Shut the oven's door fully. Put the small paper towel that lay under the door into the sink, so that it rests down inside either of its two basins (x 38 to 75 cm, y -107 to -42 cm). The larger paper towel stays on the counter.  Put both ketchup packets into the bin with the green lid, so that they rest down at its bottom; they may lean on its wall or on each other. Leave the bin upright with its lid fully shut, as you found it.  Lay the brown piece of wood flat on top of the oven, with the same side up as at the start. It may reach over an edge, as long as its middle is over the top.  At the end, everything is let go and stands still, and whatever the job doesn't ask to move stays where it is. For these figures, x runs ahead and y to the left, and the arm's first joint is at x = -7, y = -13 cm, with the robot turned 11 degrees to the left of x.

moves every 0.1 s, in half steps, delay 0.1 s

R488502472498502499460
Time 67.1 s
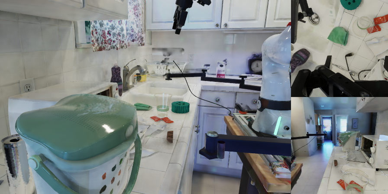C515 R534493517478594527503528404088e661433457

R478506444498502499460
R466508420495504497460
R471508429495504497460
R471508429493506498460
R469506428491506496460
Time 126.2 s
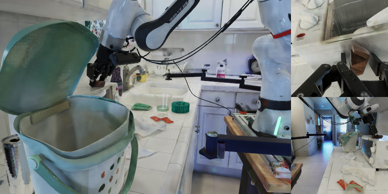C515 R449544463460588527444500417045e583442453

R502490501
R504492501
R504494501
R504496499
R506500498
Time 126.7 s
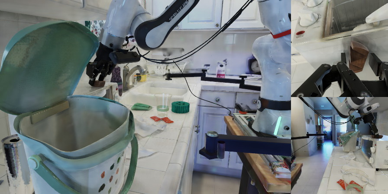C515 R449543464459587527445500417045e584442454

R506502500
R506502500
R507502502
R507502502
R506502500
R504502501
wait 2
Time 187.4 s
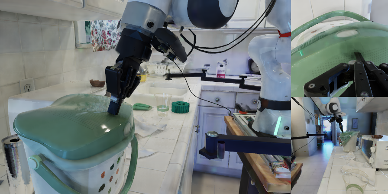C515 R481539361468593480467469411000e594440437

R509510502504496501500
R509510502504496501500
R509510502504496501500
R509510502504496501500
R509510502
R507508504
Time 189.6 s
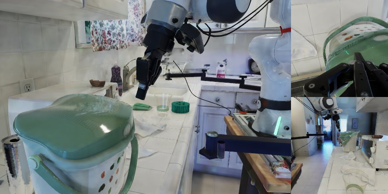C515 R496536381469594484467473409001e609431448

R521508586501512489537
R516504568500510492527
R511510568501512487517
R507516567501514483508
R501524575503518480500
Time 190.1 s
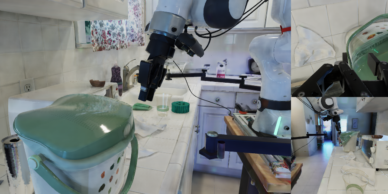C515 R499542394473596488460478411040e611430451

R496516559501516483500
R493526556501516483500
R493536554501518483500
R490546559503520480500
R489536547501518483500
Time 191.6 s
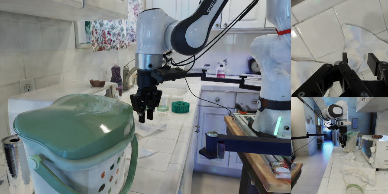C515 R500568424496600501435498424040e596435449

R481500507498508494500
R481498506496506495500
R481498507496506495500
R481500507496506495500
R483496505496506495500
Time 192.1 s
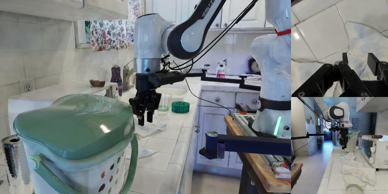C515 R499571427498600501432500426040e594436449

R484492501496504495500
R482488497
R484484494
R484482494
R484482494
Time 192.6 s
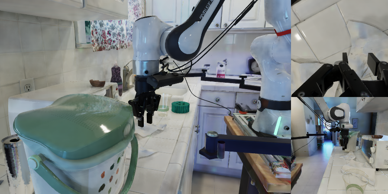C515 R499573428499600501431500427040e593437449

R486486496
R491492496
R495498497
hold
hold
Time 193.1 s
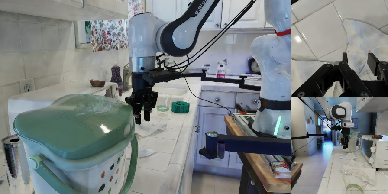C515 R497570428500600500431500428040e592437449

hold
hold
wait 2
R501528502
R500558500
R498564499501498502500
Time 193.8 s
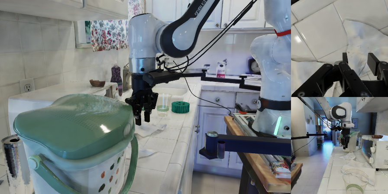C515 R497572427501600500431501428040e591438448

R495582497
R493592496
R492574494
R492570494
R491564492499498504500
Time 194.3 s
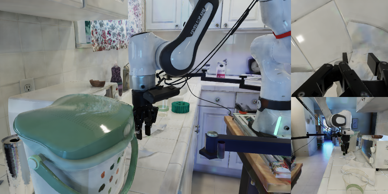C515 R498586428502600501432502427040e584443445

R489552491
R489542491
R490526493
R490514493
R490504493497500503460
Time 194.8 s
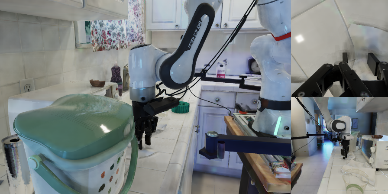C515 R498594428502600502432503427040e579447443

R491502492495500504460
R492502494497500503464
R494502495497500503474
R495502497497500503484
R497502497499500502491
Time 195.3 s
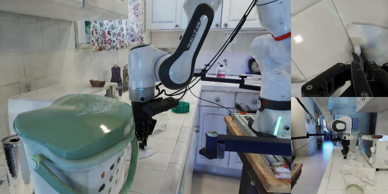C515 R497594427501600501432501427008e579448443

R500502500499500502491
R502502499501500502491
hold
R504500501
R504500501
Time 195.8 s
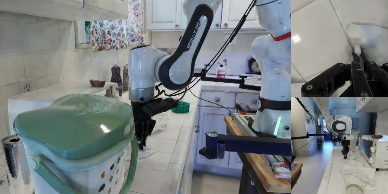C515 R496594427500600500432500427008e579447444

R504500501
R504478501
R504456501
R504412501
R507372502
R512342505
R517328508
R519370509
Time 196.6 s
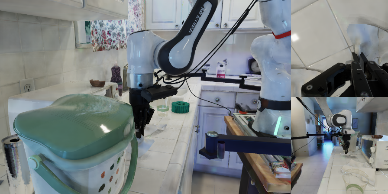C515 R494580426499600498433498426008e585442446

R520420511
R520466513505502494491
R518492513505502494491
R516500512505502494491
R512496511505502496491
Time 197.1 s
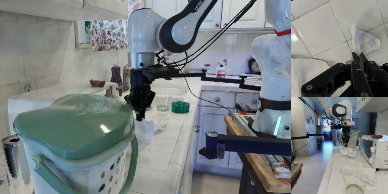C515 R495567426499600498433498426008e593437449

R507494508505502496491
R506492505
R502490501
R498490499
R498492499
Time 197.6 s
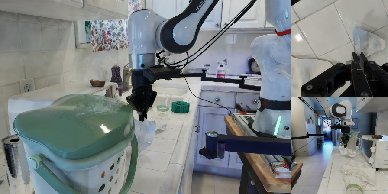C515 R497568427501600500432501426008e593437449

R496496499
hold
hold
hold
hold
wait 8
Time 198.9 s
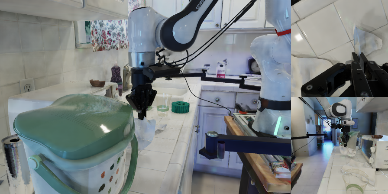C515 R497567427501600500432501426008e594436449

hold
hold
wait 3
R507456519
R513414538
R523380564503496497491
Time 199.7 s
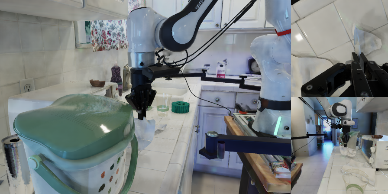C515 R496566428501600501432501426008e595436450

R533362584505494494491
R541380590505490490491
R543408590507486488491
R541434584508484485491
R531462558507486488491
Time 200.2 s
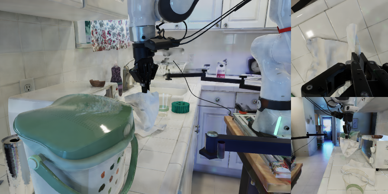C515 R500545443507600506435509425008e605431456

R529474558508486485491
R532480566511484482491
R534480580513480480491
R525482564508484485491
R523484566508484485491
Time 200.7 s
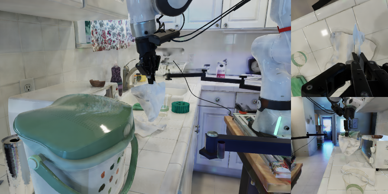C515 R506540456517597515442522421008e607430458

R527484571511482482491
R532484582512480478491
R524488562510484483491
R521490565510484483491
R522490571511482480491
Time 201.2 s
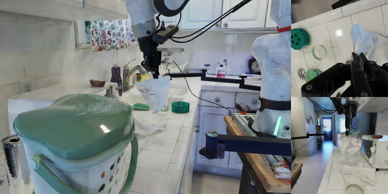C515 R511537470526593525452535419008e606430459

R528488581512480478491
R520492563509484481491
R519492565509484481491
R522490571510482478491
R525490580512480476491
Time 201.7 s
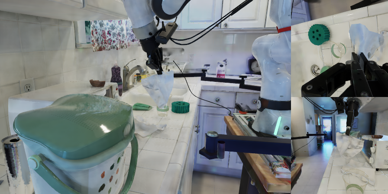C515 R516535484534587536464547420008e605431460

R520494561507484481491
R519494565509484481491
R522490571511482480491
R526488582512480476491
R522494562507484481491
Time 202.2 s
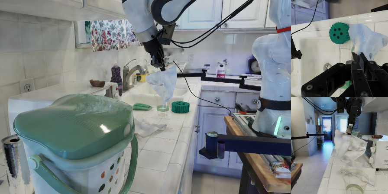C515 R521532498540578547478558422008e604431460

R521498565507484481491
R521498571508484479491
R524500583510482476491
R521504565505486482491
R516508568504486484491
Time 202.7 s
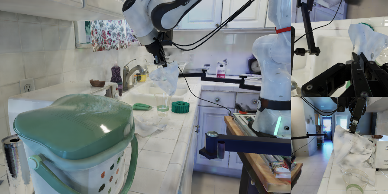C515 R524530513545569557491567426008e602432461

R513512573504486484491
R508514585506484484491
R504518565502486487491
R494526566501488489491
R485530571500488492491
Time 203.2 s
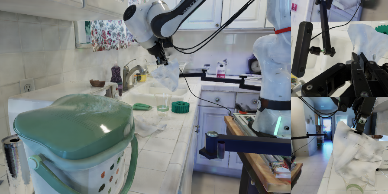C515 R526529527548560564501572431008e598433462

R478532581500488492491
R478528567498490492491
R469530567496492495491
R460534570497492497491
R452538578497492497491
